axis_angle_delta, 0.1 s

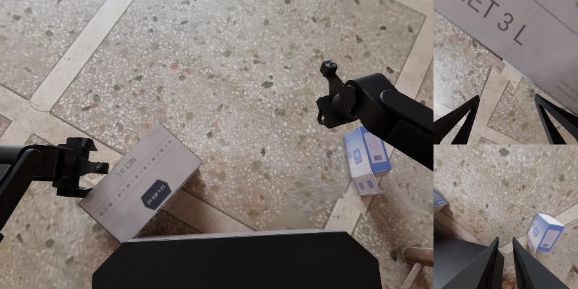R 451 -238 239, 2 7 -100, 26 -96 -7, 24. L 372 353 140, 7 -25 -97, -99 12 -10, 95. Camera 226 64 950, 23 -5 -97, -5 -100 4

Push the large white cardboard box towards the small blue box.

right position: 0.0 0.0 0.0; rotation: -0.92 0.36 -0.15 0.5; gripper: 2.4
left position: -1.0 -1.1 -0.5; rotation: -0.52 0.69 -0.51 1.9; gripper: 10.0
